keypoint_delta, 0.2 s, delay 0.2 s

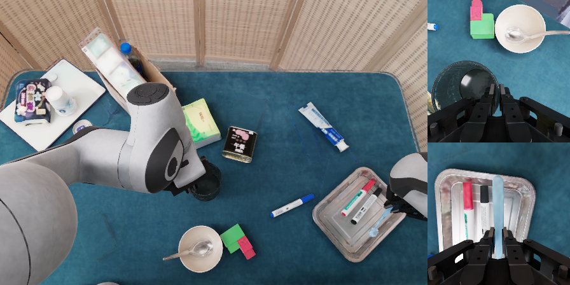R 505 773 113, -6 100 -6, 71 0 -70, 10. L -44 712 152, 16 95 -26, -86 1 -51, 6. Camera 865, 2 93 36, 100 -2 0

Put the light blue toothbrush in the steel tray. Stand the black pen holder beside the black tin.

R491511467511500498495500509 L544514506503500503493500498
